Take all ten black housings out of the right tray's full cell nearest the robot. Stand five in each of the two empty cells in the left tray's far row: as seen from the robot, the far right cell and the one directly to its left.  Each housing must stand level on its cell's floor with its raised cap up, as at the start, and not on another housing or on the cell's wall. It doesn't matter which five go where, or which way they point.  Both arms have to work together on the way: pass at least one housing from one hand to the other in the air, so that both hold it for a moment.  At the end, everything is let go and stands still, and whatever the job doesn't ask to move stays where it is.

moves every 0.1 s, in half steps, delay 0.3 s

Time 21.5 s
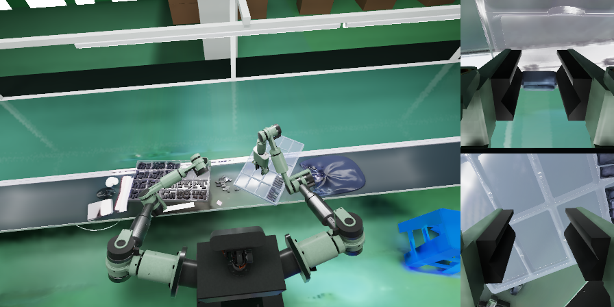C556 R536810427506600501563497422038e570776383 L448832454501590543400500502025e387772371

L500506502
hold
L500504500
L500504500
L500504502
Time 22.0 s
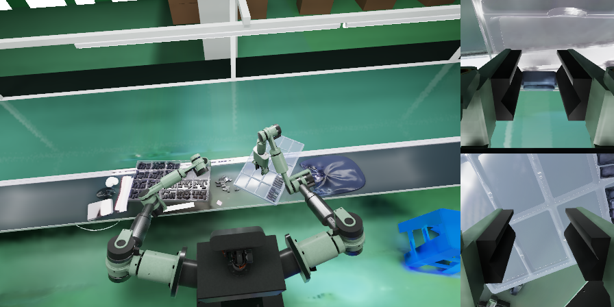C556 R536810427506600501563497422038e570776383 L447833454501590543400500502025e387772371

L500504502
L500504500
L500504500
hold
L500504500
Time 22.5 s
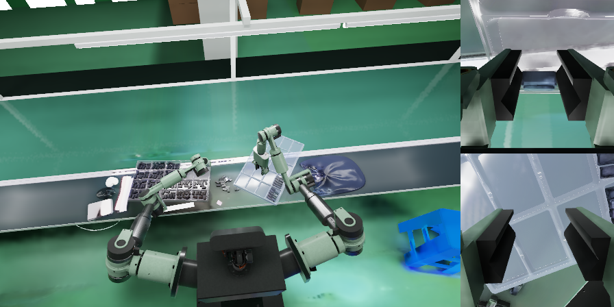C556 R536810427506600501563497422038e570776383 L447834454501590543400500502025e388772371

L500506500
L500506500
L500504500
L500500500
hold
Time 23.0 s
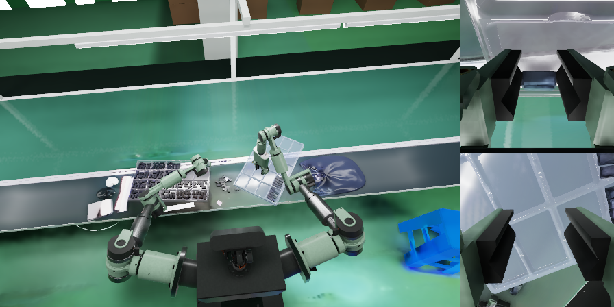C556 R536810427506600501563497422038e570776383 L447835454501590543400500502025e388773370

L500500500
L498498498
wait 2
L500500502
L501500506
L502500504
hold
L500498500500500500514
L500498500500500500505
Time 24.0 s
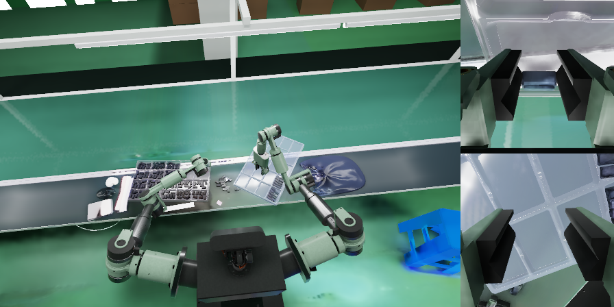C556 R536810427506600501563497422038e570776383 L447835454501590543400500502025e388773370

L500496500
L500496498
L499484492
L497472486
L500460482500500500508
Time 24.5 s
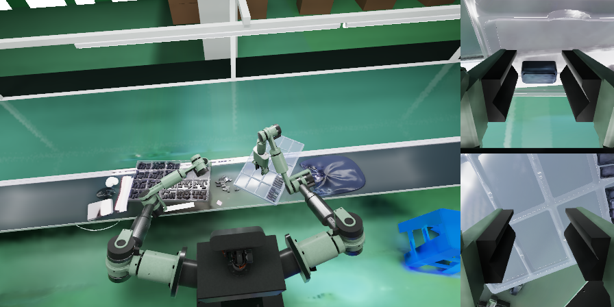C556 R536810427506600501563497422038e570776383 L447835454501590543400500502032e388772370

L500450480500500500508
L499468488500500500507
L498490498
hold
hold
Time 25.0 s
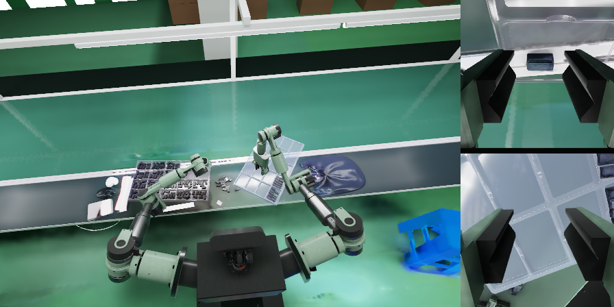C556 R536810427506600501563497422038e571776383 L448827450501590543400500503036e386771371

hold
R506504499502498500500e506508497
R520514496506494499500e523526490
R539528492512488497500e542546480
R556540483516484497500e559564467
R565546470516480495500e572572458
R568548456517476492500e577572451
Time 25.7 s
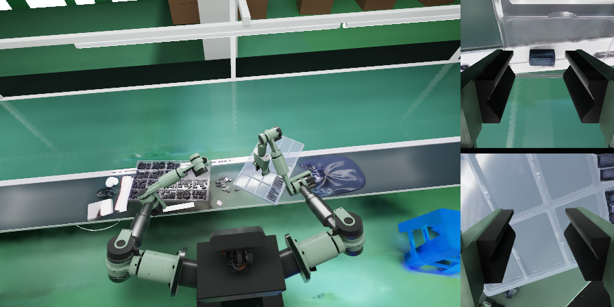C556 R538812426506600505566500425038e574780381 L448826450501590543400500503037e386770371

R563544448517474492500e575566447
R553538447515476491500e569556448
R542530454511480493500e554540457
R527518468504488496500e535524473
R511508487e513508489
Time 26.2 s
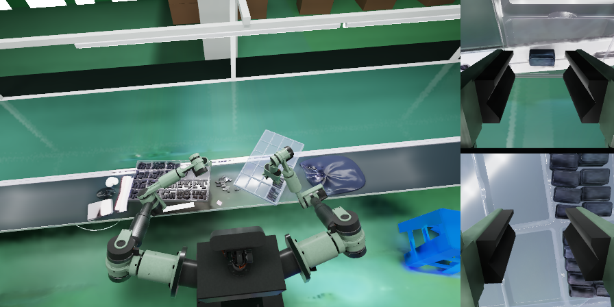C556 R554823417509597522580506441038e590796371 L448826450501590543400500503037e386770371

R502502498
hold
hold
hold
R500502500
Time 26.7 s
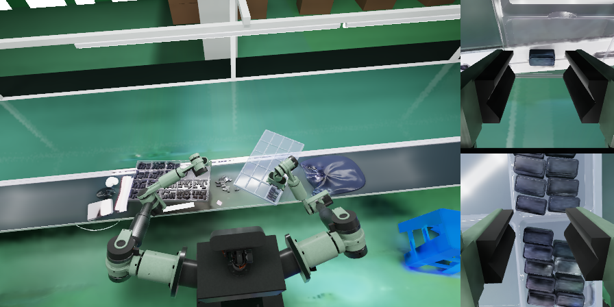C556 R559827411510596526585506447038e597801365 L448826450501590543400500503037e386770371

R500504498500504500500
R500504500500506500500
R500506500500506498500
R502506498
R500504498500502500500
R500504500500504500500
R500504500500506500500
R500504500
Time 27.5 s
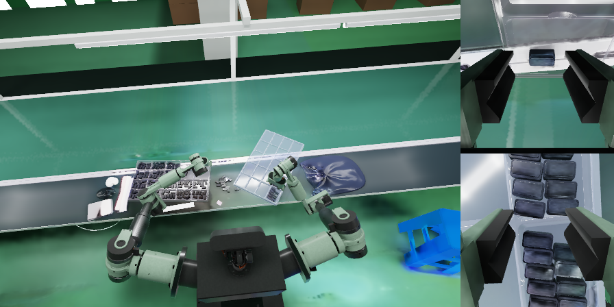C556 R559827411511596526583505444038e597801365 L448826450501590543400500503037e386770371

R500504500500504500500
R500506498500506500500
R500504498
R500504500500504500500
R500504500
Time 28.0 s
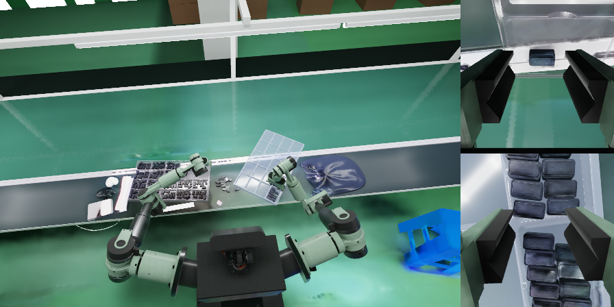C556 R559828411512596526580506441038e596802364 L448826450501590543400500503037e386770371

R500506498500504500500
R500506498500506500500
R500506500500506500500
hold
R500502500
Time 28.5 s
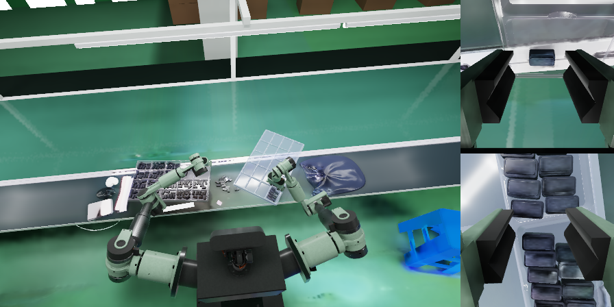C556 R559829411513596525578506438038e596802363 L448826450501590543400500503037e386770371

R500504500
R500506500
R500506500
R500504500
R500504498
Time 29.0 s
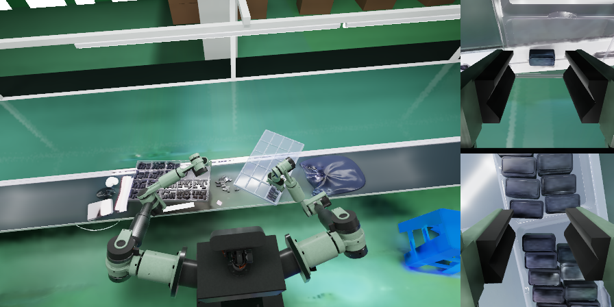C556 R559830411514596525577506436038e595802363 L448826450501590543400500503037e386770371

R500506500
R500506500
R500506500
R500506500
R500500500
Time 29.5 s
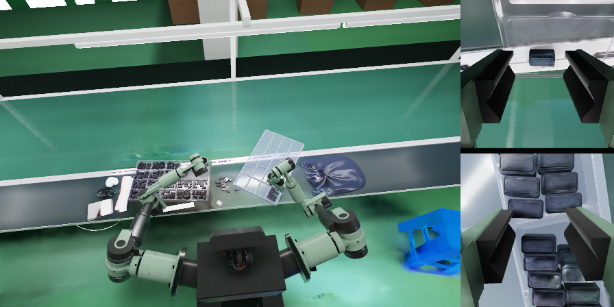C556 R559831411514596525577506436038e596803362 L448826450501590543400500503037e386770371

R500500500
R500500500
R500498498
R500498498
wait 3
R498500498
R496498496
R495498493
R493500493
R494500495500500500495
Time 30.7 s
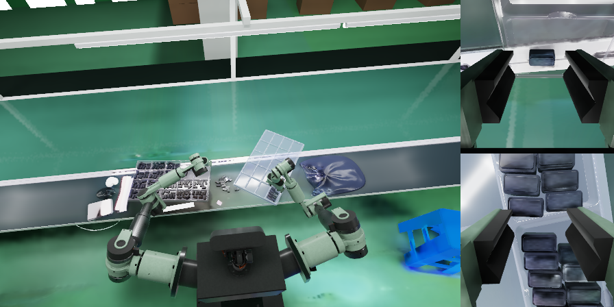C556 R559832411514596525577506436039e595803362 L448826450501590543400500503037e386770371

R498500498500500500495
R500500500500500500491
R500500500500500500491
R500500500500500500491
R500500500500500500491
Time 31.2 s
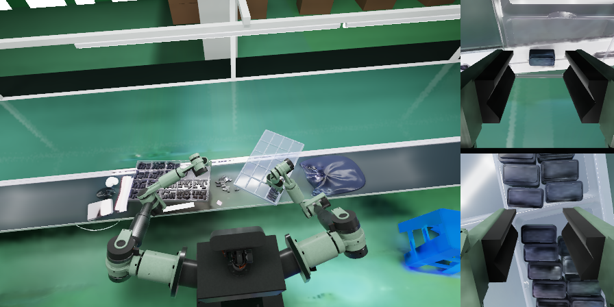C556 R558832410514596525577505436033e595803361 L448826450501590543400500503037e386770371

R500500500500500500491
R500500500500500500495
R500494500500500500495
R502488500500500500495
R502468500500500500506
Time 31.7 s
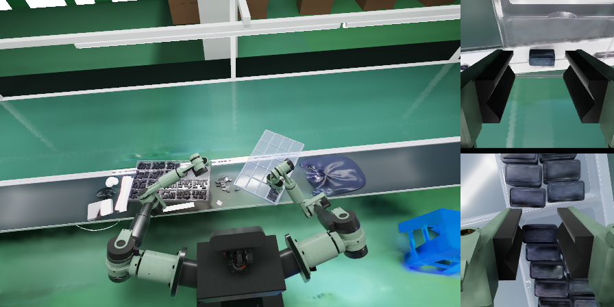C556 R558831410514596525577506436026e594803362 L448826450501590543400500503037e386770371

R500450502
R498466502
R498490502
hold
hold
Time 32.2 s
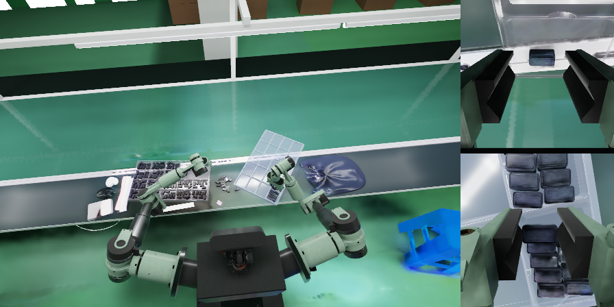C556 R558825410514596525577505436026e593801365 L448826450501590543400500503037e386770371

R495500506500502502500e496498504
R480498522495506506500e483488510
R460496541491510509500e466478523
R443492555491514513500e455468530
R435492556489514515500e449462531
R433494550487514515500e447458529
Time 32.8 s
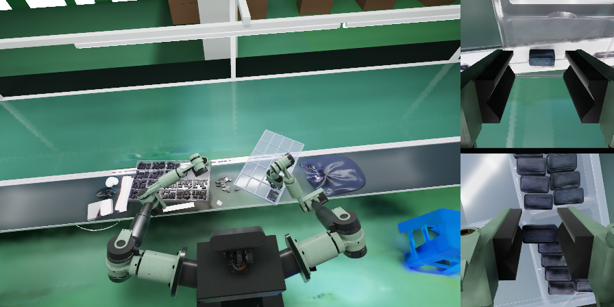C556 R555824413512597522575505434026e590798367 L448826450501590543400500503037e386770371

R436496542487512513500e451460526
R447496531489508509500e460466520
R464496517493504505500e475478512
R485498507e491490505
hold
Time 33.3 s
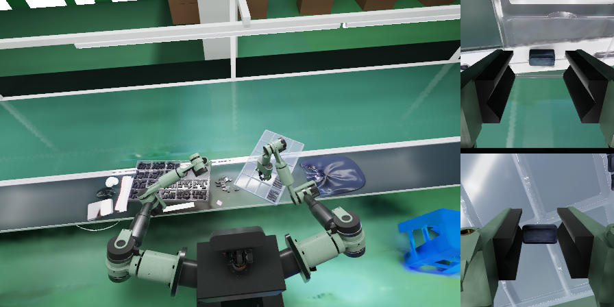C556 R540823425502599510565506424026e578790374 L448826450501590543400500503037e386770371

hold
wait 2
L529500495498508500500e512494505
L599498477496528500500e543478516
L681490454492552499500e580454527
L736482427490568499500e614432533
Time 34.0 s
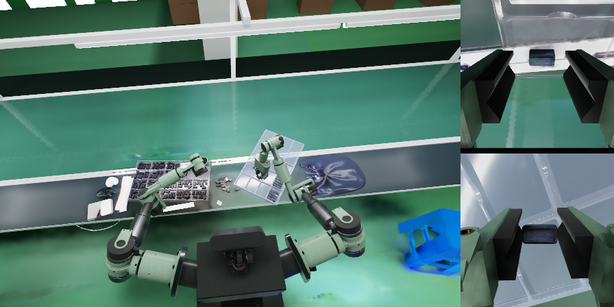C556 R536823427501600508564505424026e576787376 L448826450501591542400500503037e388769372

L748474406492574499500e626416528
L729470392496572502500e627412516
L690472399498562502500e616416503
L642476419500548502500e595430495
L583484449502528502500e559456493
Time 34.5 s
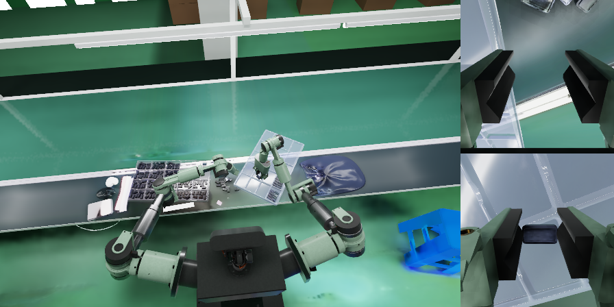C556 R536823427501600508564505424026e576787376 L499823432520593530416501554037e410756378

L532492481502510500500e522482496
L506498497
hold
hold
hold
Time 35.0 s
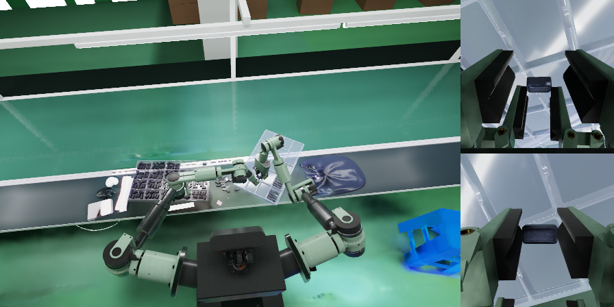C556 R536823427501600508564505424026e575787376 L525819417527594523436500577037e428743377

R487486489
R474474478
R472472475
R476476480
R481482486
R487488491
R494494495
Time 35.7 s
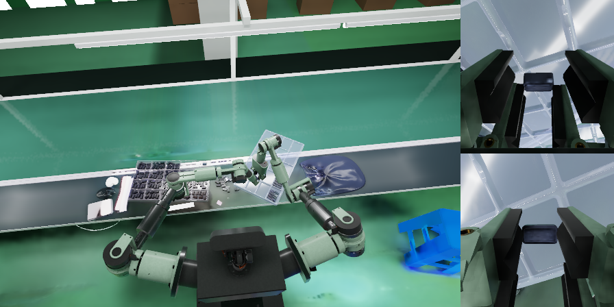C556 R532819423500600507564505423026e572785376 L525819417527594523436500577037e428743377

R496498498
R498498498
hold
hold
hold
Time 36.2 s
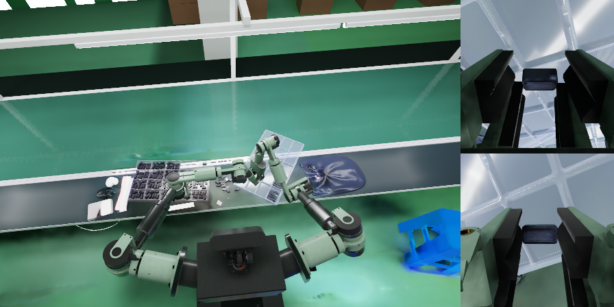C556 R530816421500600508564506423026e569784376 L525819417527594523436500577037e428743377

L498500500500500500495
L498500502500500500495
L500500502500500500495
L500500500500500500491
L500500500500500500491
L500500500500500500491
L500500500500500500491
L500500500500500500495
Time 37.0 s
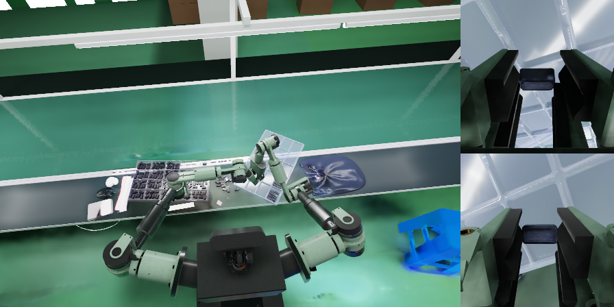C556 R530816421500600508564506423026e569784376 L524819418527594523436500577030e427743377

R500500500500500500514 L500500500500500500495
R500500500500502500513 L500500500500500500495
R504496504500502500510 L500500500500500500506
R507492507
R526474522
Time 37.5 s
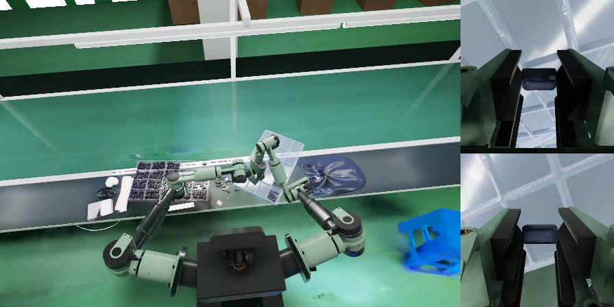C556 R530816421501600508564506423032e570784376 L525819417527594523436500577025e427743377

R543460536
R530472527
R509492507
hold
hold
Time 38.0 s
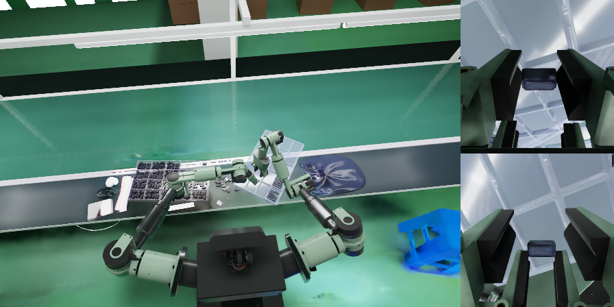C556 R535811426500600508563506423037e572781379 L525819417527594523436500577025e427743378

hold
L472504520498490500500e484510503
L397512569494466499500e437540508
L296526622492434499500e379574509
L206544642492412501500e338594497
L306534583496446502500e396560492
L292536561498446504500e399554481
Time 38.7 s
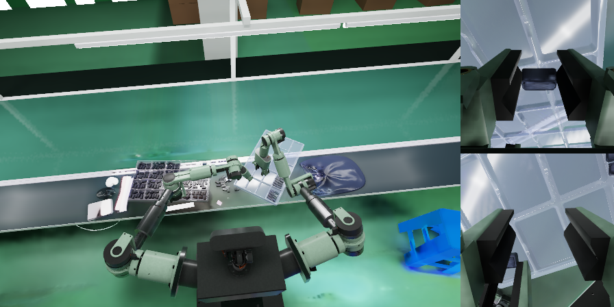C556 R536810426500600508563506423037e573780381 L510820427524594525423502564025e419748378

L242536559497432506500e382562469
L267536541497444510500e402548471
L407514510500478504500e461518486
L484502501
hold
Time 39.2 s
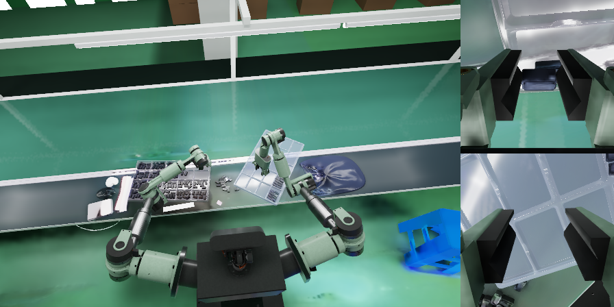C556 R536810426500600508563506423037e573780381 L445830450502595530400500507025e388764375

hold
hold
R517510492500498498500e512512495
R559538467501492494500e544544480
R600566435499484488500e578576457
R629578411497482484500e598584443
